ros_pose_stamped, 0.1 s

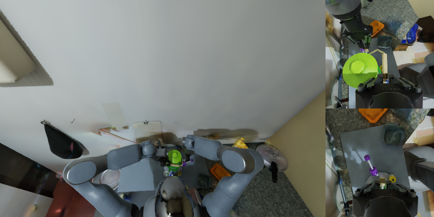R 362 -172 275, -1 -1 -100, -98 22 0, 15. L 310 -33 341, -3 -51 -86, -98 20 -8, 14. Camera -41 38 1313, 70 -3 -72, -5 -100 -1
right_pose: {position: {x: 0.3618, y: -0.1720, z: 0.2754}, orientation: {x: 0.625, y: -0.781, z: 0.003, w: 0.007}}
right_gripper: {position: 0.0154}
left_pose: {position: {x: 0.3103, y: -0.0333, z: 0.3410}, orientation: {x: 0.601, y: -0.755, z: 0.195, w: 0.177}}
left_gripper: {position: 0.0137}

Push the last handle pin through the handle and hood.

right_pose: {position: {x: 0.3651, y: -0.1557, z: 0.2777}, orientation: {x: 0.629, y: -0.778, z: -0.008, w: -0.006}}
right_gripper: {position: 0.0000}
left_pose: {position: {x: 0.3102, y: -0.0332, z: 0.3410}, orientation: {x: 0.601, y: -0.755, z: 0.195, w: 0.177}}
left_gripper: {position: 0.0000}
